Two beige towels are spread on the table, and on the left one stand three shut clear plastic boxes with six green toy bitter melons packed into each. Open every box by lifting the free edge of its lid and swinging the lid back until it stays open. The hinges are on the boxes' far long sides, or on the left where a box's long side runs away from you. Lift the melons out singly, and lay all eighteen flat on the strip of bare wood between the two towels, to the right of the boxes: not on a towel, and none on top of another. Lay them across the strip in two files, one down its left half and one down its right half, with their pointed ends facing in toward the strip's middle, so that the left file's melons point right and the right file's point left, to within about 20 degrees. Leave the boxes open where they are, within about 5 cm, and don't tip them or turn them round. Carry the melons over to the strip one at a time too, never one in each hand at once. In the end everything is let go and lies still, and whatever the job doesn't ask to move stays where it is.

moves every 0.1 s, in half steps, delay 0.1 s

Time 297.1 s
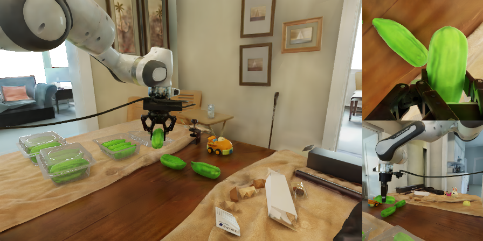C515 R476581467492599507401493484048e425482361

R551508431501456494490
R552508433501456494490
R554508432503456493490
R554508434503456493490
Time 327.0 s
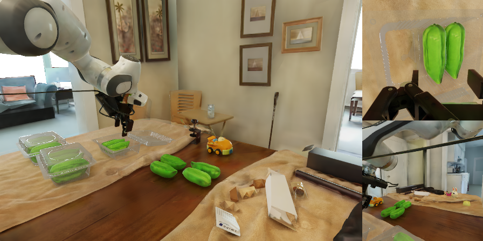C515 R430581496473591531441459569069e414483367

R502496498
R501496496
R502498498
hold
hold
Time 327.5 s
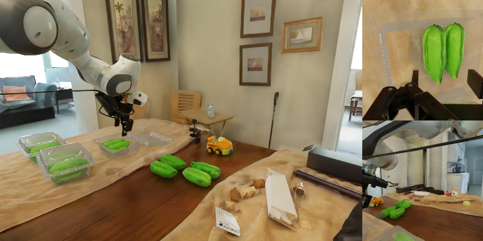C515 R430580496473591531440459569069e414483367

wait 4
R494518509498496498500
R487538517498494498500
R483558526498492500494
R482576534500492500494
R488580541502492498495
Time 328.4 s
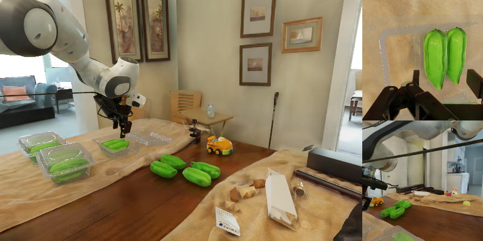C515 R427584496472592529439460569065e413484368

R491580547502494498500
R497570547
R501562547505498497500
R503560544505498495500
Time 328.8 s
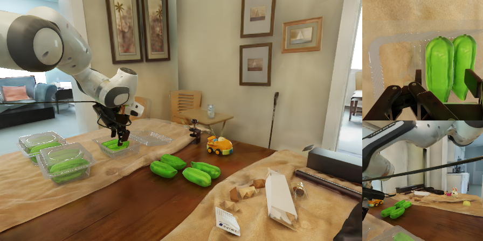C515 R424594498471592527438460568062e413491372

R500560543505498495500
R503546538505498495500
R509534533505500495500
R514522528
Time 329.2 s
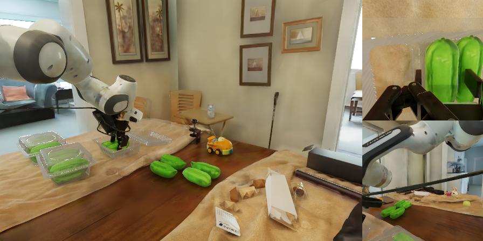C515 R422600501471592528438460568062e412497375

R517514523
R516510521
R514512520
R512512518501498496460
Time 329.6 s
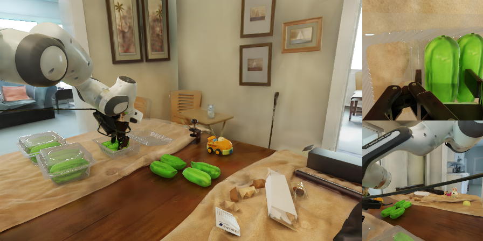C515 R422601502471591528438460567062e412498375

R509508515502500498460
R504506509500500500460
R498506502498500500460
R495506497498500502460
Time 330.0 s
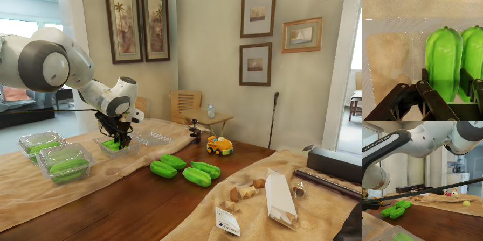C515 R424601504473592530437460566046e413501376

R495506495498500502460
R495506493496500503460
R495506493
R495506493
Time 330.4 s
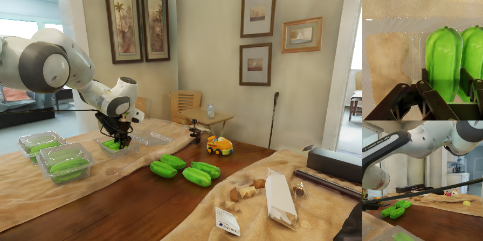C515 R424602505473592530437460566046e413502376

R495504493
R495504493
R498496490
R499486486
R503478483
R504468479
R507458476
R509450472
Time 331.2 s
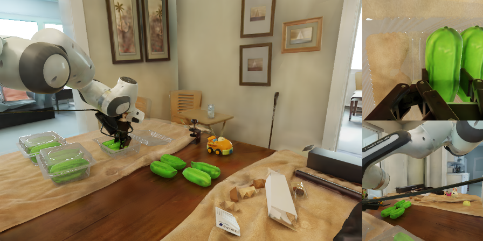C515 R424601505473592529436460566046e413501376

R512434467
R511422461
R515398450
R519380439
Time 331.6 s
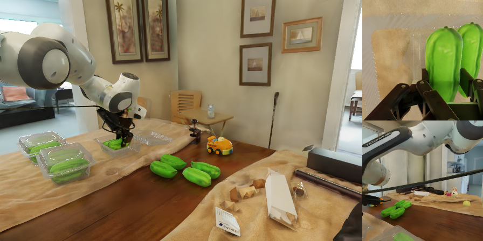C515 R427596504473592530437460566046e414498375

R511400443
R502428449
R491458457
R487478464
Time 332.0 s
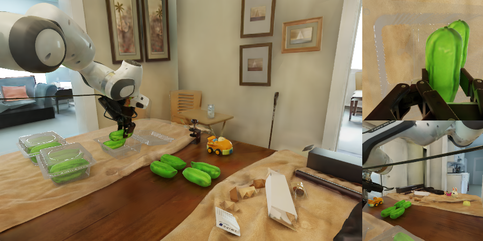C515 R431584501473592530437460566046e415490371

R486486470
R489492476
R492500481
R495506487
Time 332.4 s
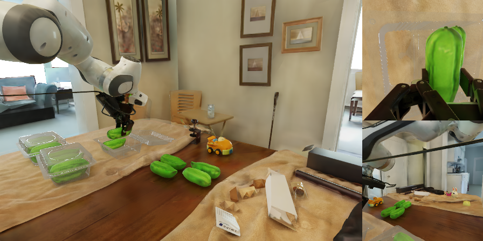C515 R429581498473592529437460567046e414486369

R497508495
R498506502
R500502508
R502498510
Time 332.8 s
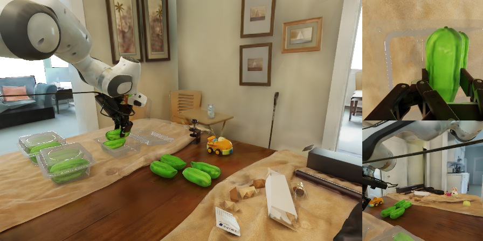C515 R429582495472592527437461567046e414485368

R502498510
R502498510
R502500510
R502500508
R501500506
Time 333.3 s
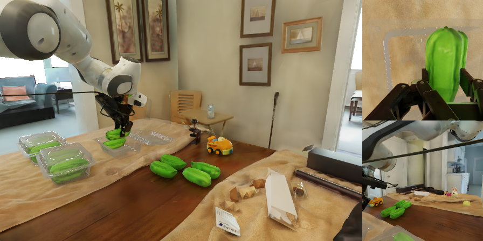C515 R429582496472592528437460567046e414485368

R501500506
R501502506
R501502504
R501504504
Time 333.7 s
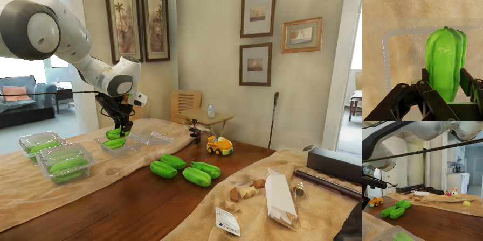C515 R429582496472592528437460567046e414485368

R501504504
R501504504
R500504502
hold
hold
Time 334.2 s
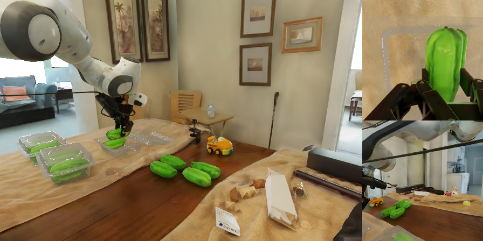C515 R429582497472592529437460567046e414485369

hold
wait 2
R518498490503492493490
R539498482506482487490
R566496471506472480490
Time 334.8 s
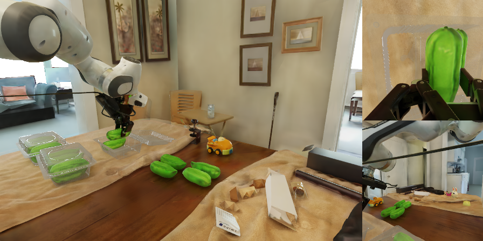C515 R430582497472592529435460565046e415486368

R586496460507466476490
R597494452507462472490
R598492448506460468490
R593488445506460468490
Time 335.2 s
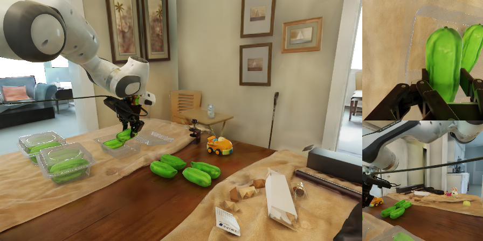C515 R441583494476592529422463551046e418485367

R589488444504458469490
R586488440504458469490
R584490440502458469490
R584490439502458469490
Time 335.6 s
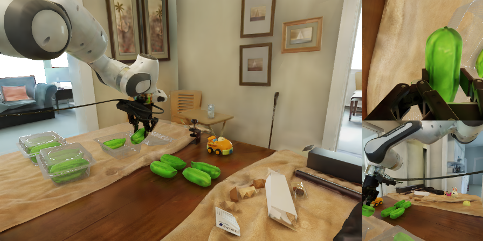C515 R456582488483594529409473532046e422485364

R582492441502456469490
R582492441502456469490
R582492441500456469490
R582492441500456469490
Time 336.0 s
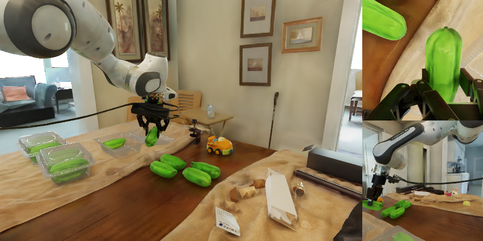C515 R470582482489595528402486511046e426484361

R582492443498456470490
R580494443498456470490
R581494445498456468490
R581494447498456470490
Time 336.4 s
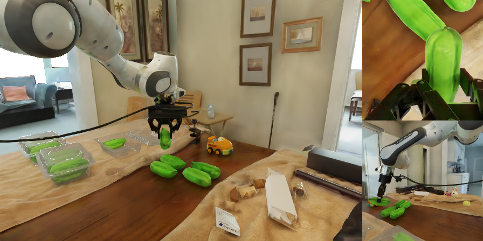C515 R483582476496596527401499489046e430484359

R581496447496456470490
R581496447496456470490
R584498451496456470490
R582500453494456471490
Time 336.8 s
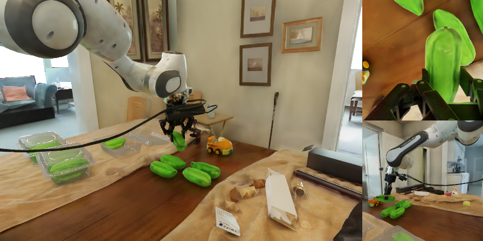C515 R497582469503597526406512467046e433484356

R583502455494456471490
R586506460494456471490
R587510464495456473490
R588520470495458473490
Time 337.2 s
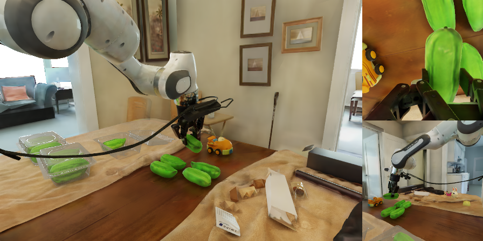C515 R509582462510596524418522447046e437485353

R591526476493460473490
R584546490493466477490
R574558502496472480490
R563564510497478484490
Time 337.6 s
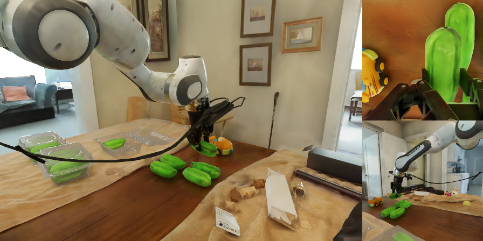C515 R521586457515596523432527432046e441489352

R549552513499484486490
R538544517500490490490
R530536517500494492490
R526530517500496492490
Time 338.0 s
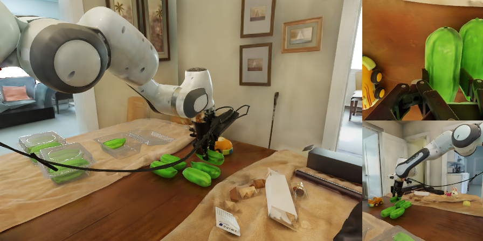C515 R526596458517596524438529427046e444498354

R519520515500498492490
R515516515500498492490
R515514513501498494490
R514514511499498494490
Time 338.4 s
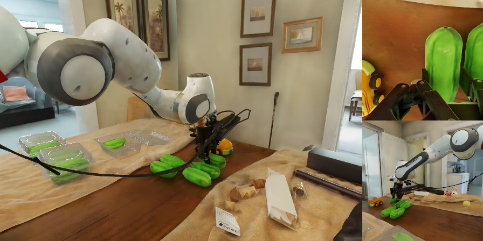C515 R528599459517596524439529427046e445502355

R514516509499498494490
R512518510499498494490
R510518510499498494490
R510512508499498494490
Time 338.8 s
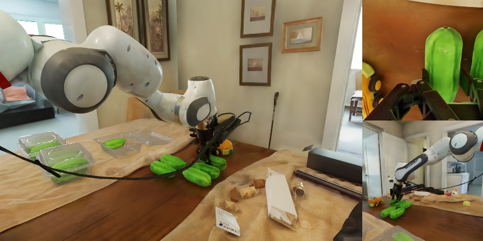C515 R529602460517595525439530427046e445505356

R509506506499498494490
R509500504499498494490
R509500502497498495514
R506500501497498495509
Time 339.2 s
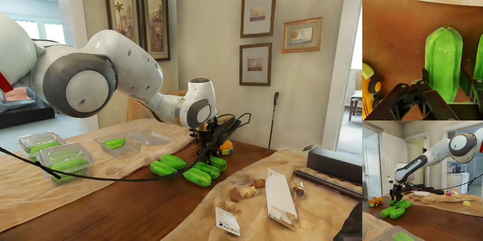C515 R530603461518595525439530427046e446507357

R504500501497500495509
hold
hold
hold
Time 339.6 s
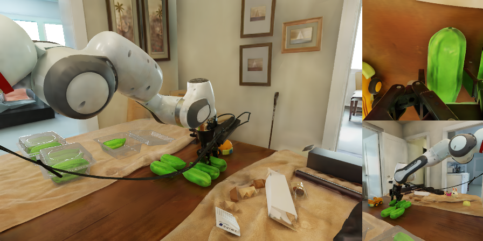C515 R530603461519595524441531425055e445508357

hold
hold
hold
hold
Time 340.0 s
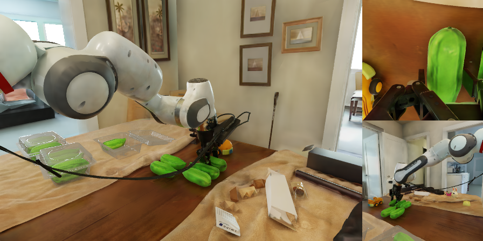C515 R530603461520595524440531426055e445508357

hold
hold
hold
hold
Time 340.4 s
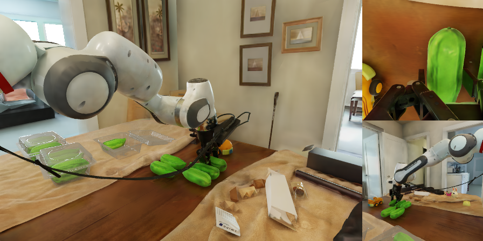C515 R530603461520595524440531426055e445508357

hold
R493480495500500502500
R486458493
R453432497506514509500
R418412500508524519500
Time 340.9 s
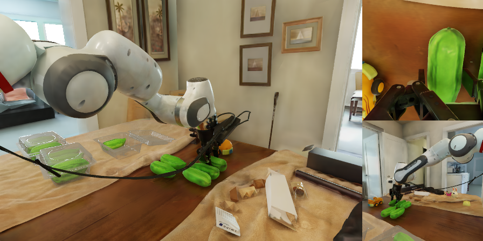C515 R530601461521595524439532427055e445506357

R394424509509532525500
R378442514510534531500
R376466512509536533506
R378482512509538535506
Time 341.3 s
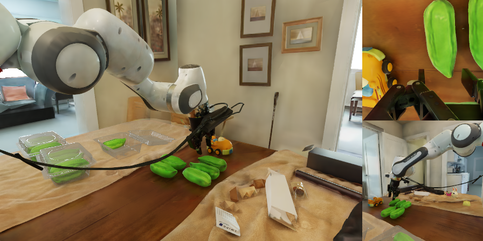C515 R520591466517595526426530440056e442497357

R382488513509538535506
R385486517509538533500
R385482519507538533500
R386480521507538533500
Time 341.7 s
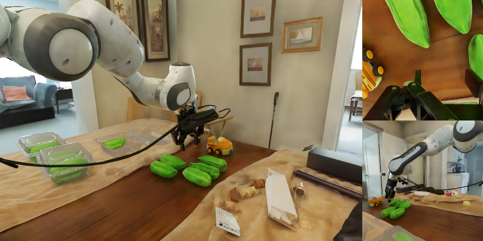C515 R506590470509596528412521457063e438492358

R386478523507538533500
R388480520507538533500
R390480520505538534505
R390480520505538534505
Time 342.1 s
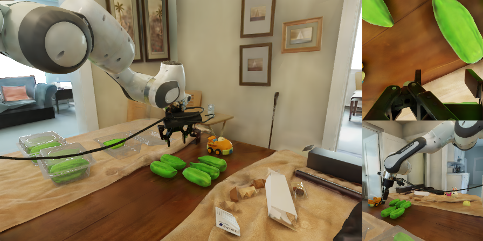C515 R492589476502595530403509477064e434489359

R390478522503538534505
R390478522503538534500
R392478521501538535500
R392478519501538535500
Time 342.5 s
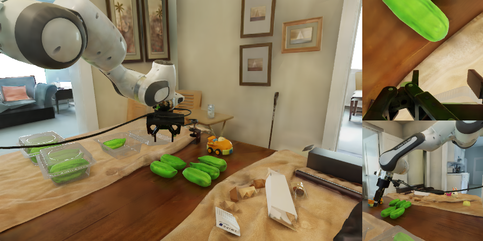C515 R478588482494595532400495497069e431488361

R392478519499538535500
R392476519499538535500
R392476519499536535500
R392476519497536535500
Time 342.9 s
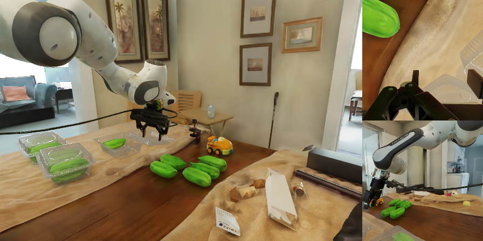C515 R465586488487593534404480518069e427487363

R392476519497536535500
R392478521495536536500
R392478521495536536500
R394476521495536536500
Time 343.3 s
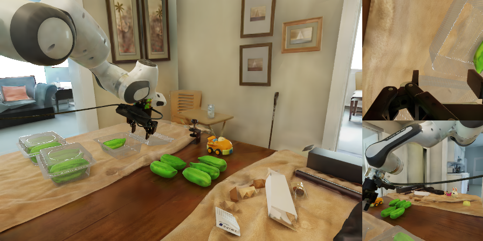C515 R451585493480591536413466536069e423486365

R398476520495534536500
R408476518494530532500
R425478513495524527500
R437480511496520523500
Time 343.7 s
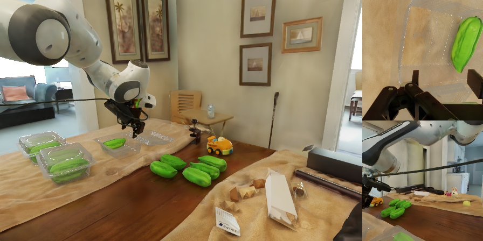C515 R438583498473589537426456552069e420486367

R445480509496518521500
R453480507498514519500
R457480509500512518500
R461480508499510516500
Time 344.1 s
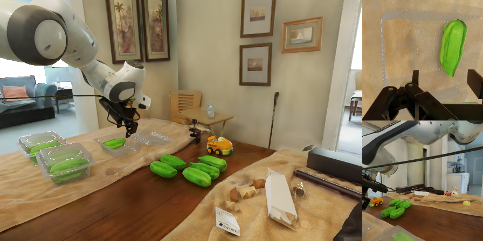C515 R432583500470588538435453559069e418486368

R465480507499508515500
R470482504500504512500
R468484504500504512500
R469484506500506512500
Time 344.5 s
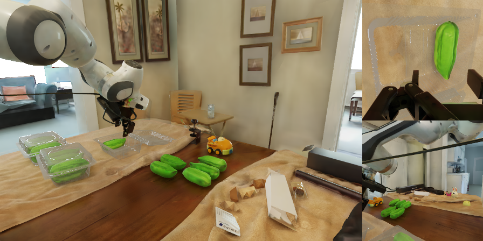C515 R429582501469587538439451562069e417486368

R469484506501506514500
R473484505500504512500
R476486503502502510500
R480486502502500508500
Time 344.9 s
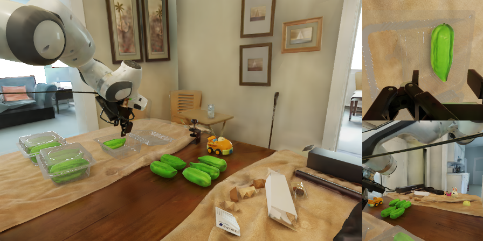C515 R427582502468587538442450565069e417486368

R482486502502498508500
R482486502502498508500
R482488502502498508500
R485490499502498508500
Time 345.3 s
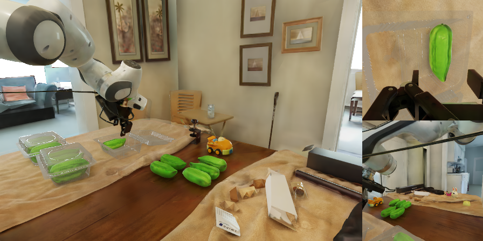C515 R426581502467586539443449565069e417486368

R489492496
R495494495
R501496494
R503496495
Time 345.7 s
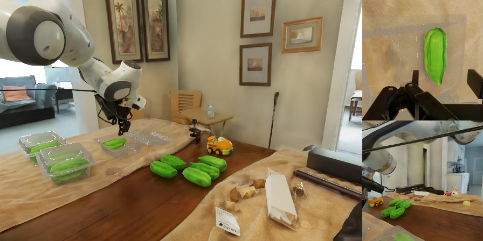C515 R424580502465585539445448565069e417486368

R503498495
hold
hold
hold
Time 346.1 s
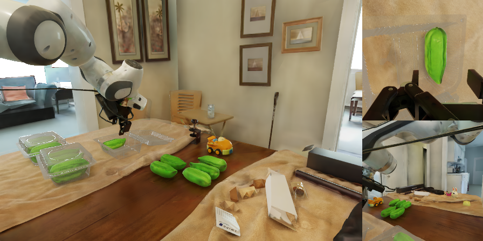C515 R425580502464585539444447564069e417486368

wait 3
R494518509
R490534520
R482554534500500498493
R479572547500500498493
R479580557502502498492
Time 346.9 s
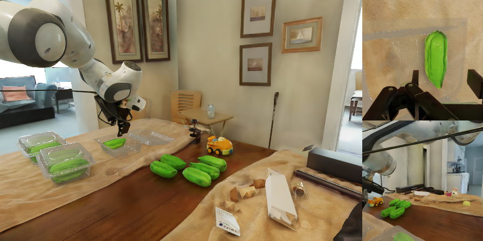C515 R423583502463585538444447564066e417488369

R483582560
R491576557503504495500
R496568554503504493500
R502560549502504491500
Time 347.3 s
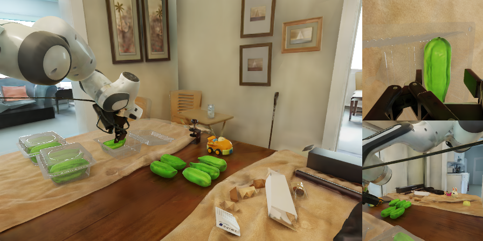C515 R417592507461584538444446563061e415496373

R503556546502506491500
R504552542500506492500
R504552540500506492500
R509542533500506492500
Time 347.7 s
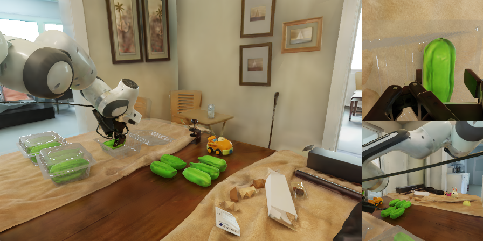C515 R415598510461584538444445562061e414503376

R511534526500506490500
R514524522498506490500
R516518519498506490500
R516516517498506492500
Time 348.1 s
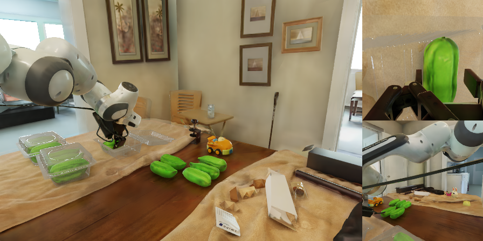C515 R414600512461583539444445562061e413507377

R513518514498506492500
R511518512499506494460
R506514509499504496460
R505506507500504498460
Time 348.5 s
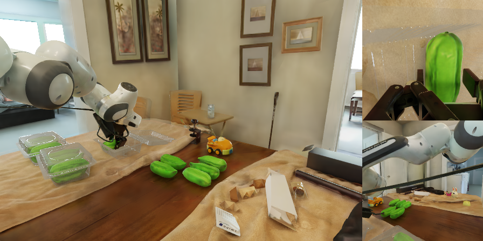C515 R416602513464585539443447563053e413509378

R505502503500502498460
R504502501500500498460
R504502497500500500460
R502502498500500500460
